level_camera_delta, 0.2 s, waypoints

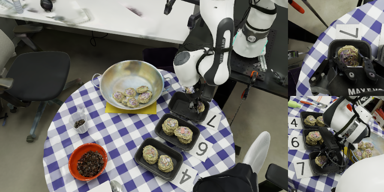R 272 902 606, 37 93 -5, -40 11 -91, 59. Camera 958, 0 80 60, 100 0 0

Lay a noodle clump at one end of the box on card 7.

R497520498500503501461
